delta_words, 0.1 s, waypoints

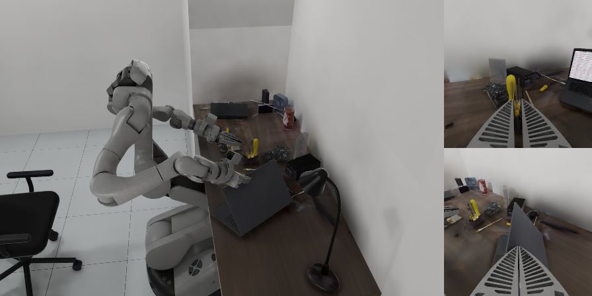R 111 1044 1293, 57 60 56, 70 0 -71, 0. L 84 1123 1688, 93 32 -20, -21 0 -98, 12. Camera 1239, 0 56 83, 100 0 0

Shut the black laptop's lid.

R left 11 down 14 away 13 tipaway 0 L away 1 tipaway 0 close 1
